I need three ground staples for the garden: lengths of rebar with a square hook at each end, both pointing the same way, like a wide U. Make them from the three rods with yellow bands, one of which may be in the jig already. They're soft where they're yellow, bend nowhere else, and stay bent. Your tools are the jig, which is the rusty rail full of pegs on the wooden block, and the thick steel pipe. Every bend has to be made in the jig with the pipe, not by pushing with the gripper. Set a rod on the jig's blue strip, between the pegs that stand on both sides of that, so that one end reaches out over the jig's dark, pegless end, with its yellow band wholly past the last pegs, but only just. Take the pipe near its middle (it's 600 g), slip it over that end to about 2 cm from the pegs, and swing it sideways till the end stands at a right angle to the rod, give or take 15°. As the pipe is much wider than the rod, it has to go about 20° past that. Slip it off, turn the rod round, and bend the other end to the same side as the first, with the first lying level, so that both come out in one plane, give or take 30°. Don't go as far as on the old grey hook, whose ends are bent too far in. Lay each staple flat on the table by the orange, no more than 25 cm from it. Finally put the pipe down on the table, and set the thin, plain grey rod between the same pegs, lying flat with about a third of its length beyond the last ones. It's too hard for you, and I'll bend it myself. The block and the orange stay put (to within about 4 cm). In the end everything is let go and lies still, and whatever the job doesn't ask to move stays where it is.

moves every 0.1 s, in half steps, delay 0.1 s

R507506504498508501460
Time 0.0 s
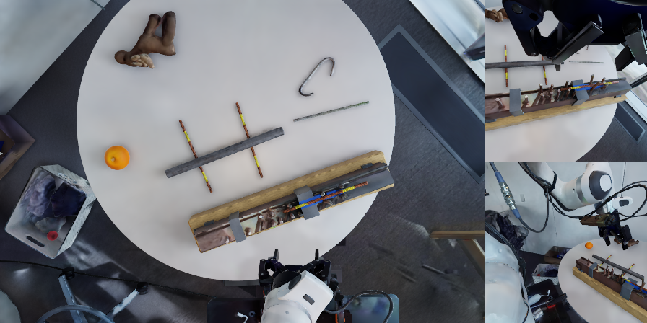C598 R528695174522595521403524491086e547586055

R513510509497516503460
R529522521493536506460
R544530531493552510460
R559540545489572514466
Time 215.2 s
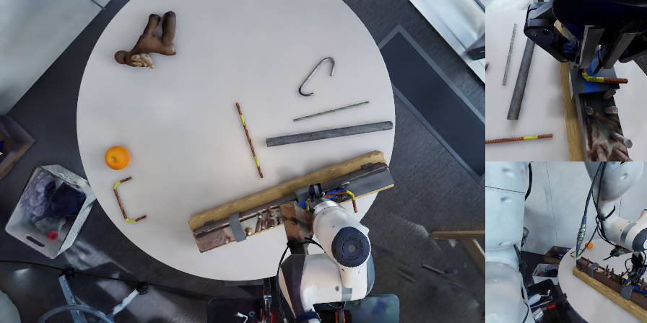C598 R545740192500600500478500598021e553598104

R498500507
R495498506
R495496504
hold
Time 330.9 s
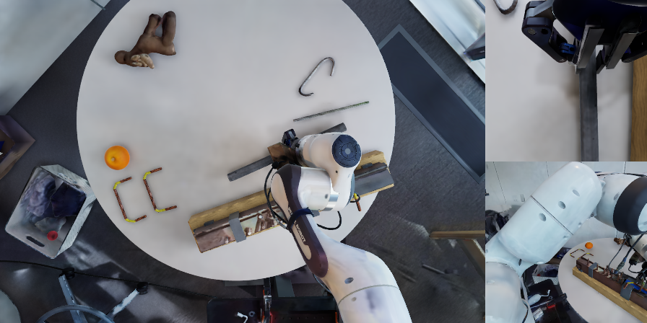C598 R528768222474596489461500592028e556634135

R490532503498510507490
R490532503498510507490
R490532501497510505490
R492530500499508504490
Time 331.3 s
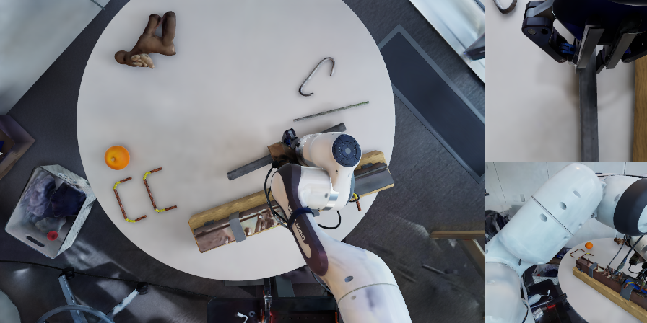C598 R528770223473596489463501593028e556635136

R494522502499506502490
R497510503
R497500503
R499494502
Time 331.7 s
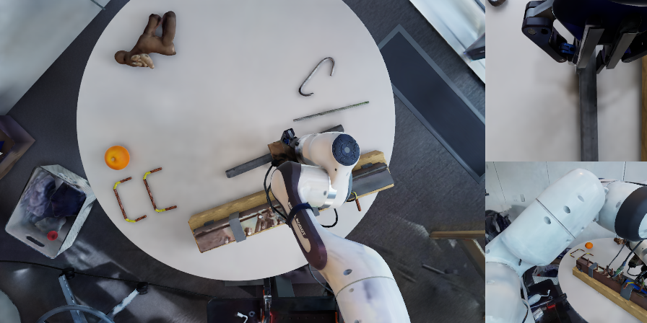C598 R527773223472595489465500594028e556637137

R498494501
R499496496
R498498494
R498498494
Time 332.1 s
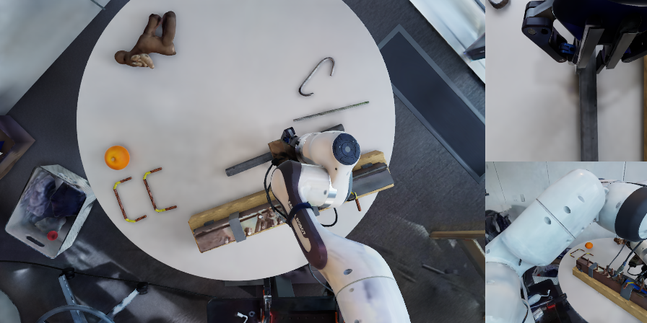C598 R527773224471595489465500594028e556637137

R498498494
R498498494
R498498494
R498498494
R501498496
R501498496
R501498496
R501498496500500500517
R501498496500500500517
R501498496500500500517
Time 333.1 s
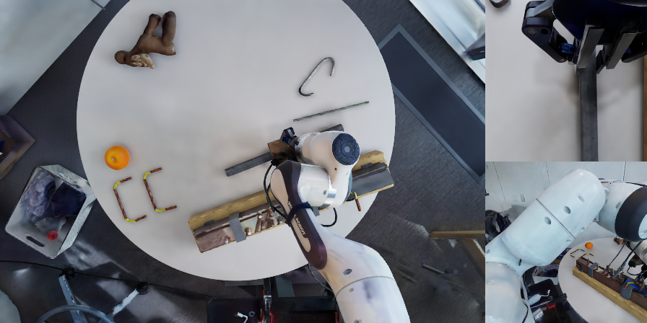C598 R527772224471595490465500594039e556637136

R502502493500500500510
R505508490
R505512490
R505510494
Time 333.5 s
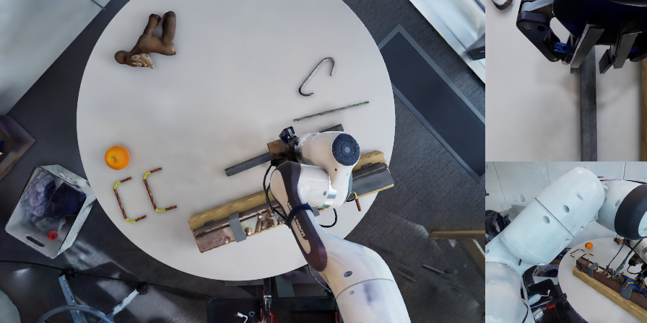C598 R527772223471595489465500594045e556636136

R504508499
R505504503
R504504505
R502502506
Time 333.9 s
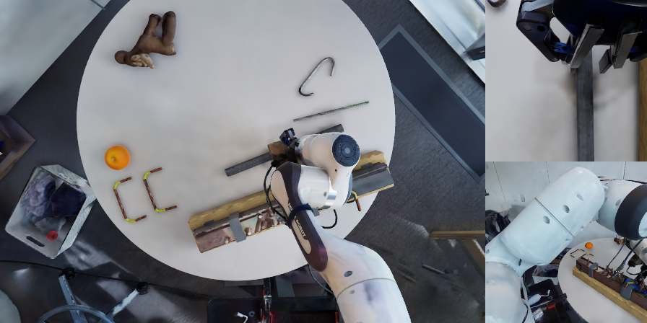C598 R527772222471595488465501594045e556636136

R500482506
R499460504
R506414498503500495500
R514374490502500493500
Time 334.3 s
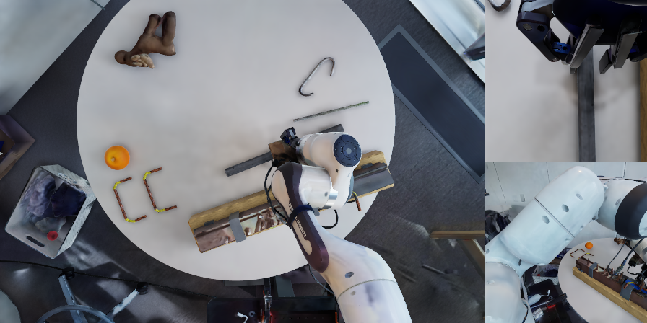C598 R528769224472595490466499594045e556633134

R529342473502500487500
R543326456501500481500
R569332436501500477500
R585342421503500474500
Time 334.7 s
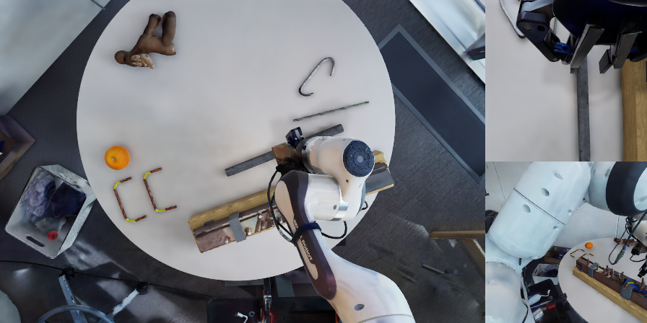C598 R532746224476597494466497594045e556619126

R603362405502498472500
R613378396502498472500
R617388395503500474500
R616394397503500476500
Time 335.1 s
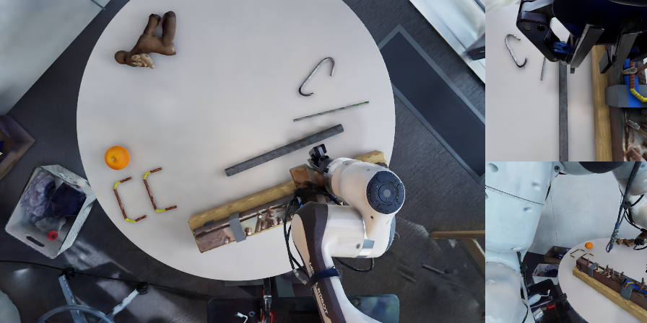C598 R550725212489599498466498594045e556602109

R602406407503500480500
R588416418503500482500
R564434435502498485500
R548450450500496487500
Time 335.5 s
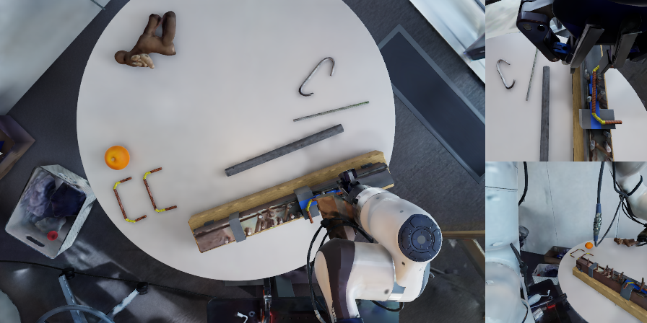C598 R562714202496600501467498594045e557594096

R528468469500496492500
R516482483498496494500
R512490490496496495500
R511492495496496495500
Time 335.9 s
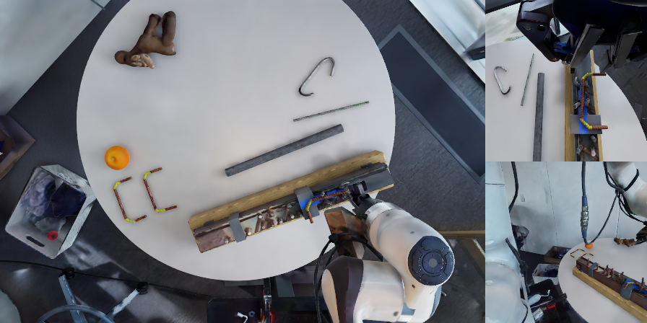C598 R564711199498600501467498594045e557592092

R510492497496496495500
R510492499
R509490502
R505490503
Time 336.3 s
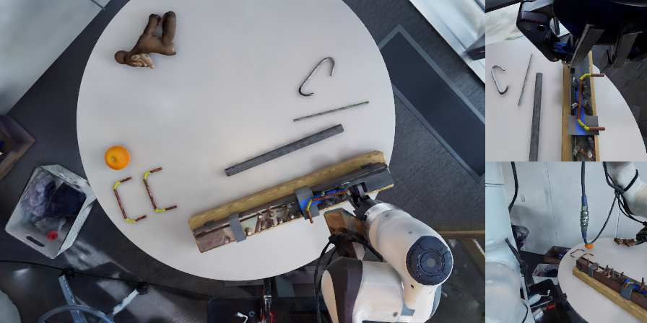C598 R565711198499600500465500594045e557592091

R504492505
R500496506
R500500506
R499502504
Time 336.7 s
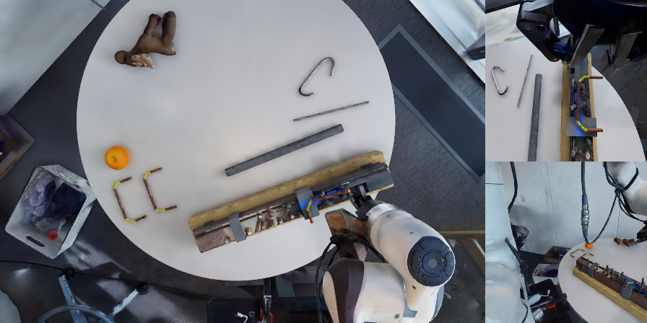C598 R565710198500600499465500594045e557592091

R499504502
R499504502
R499504502
R499504502
R499504502
R499504502
R499504502
R499502502
hold
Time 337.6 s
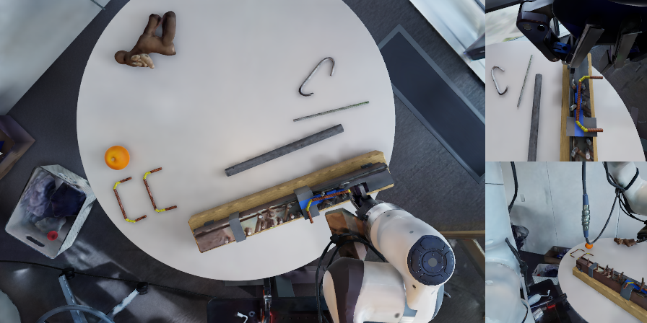C598 R565710198500600499465501594045e557592091

hold
hold
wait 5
R484508494501502498477
R468518491503504495477
